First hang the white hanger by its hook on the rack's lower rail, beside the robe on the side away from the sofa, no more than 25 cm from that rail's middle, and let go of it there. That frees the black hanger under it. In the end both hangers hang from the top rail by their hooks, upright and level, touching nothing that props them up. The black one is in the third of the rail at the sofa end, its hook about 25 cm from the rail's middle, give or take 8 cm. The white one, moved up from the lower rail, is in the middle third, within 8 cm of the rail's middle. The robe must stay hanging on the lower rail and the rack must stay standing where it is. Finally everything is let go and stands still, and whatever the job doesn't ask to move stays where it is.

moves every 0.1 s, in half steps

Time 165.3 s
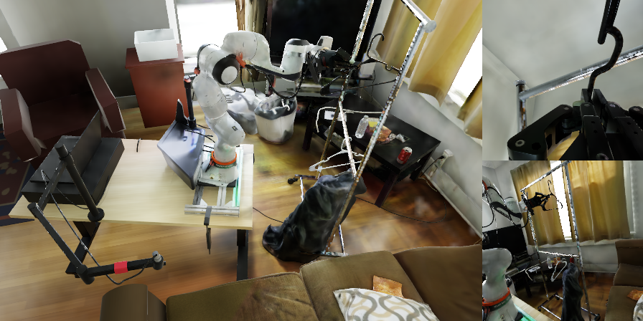C544 R623647536559482421545588514006e480643530

R504456496500510500495
R514410494500522500495
R523370494500534500495
R534348497500542503495
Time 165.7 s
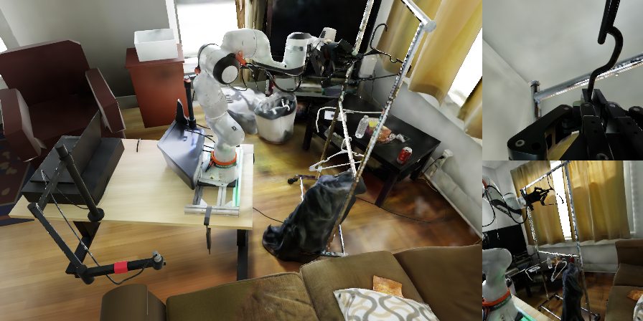C544 R623634534553480418548587510006e482643532

R545354502503548506495
R554362505504550507495
R579394507506544506495
R603422508506538506495
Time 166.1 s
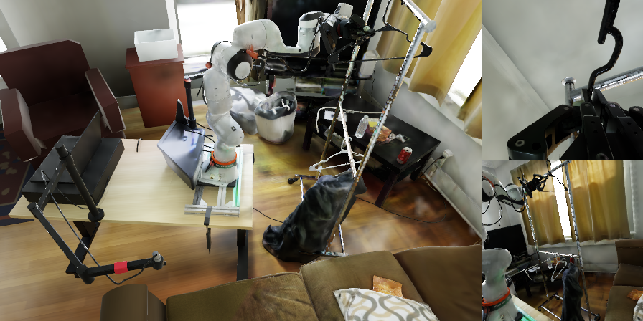C544 R628612533538479410549587500006e495644541

R616466506506528506495
R613496506506520506495
R591514507506516506495
R565530510507510504495
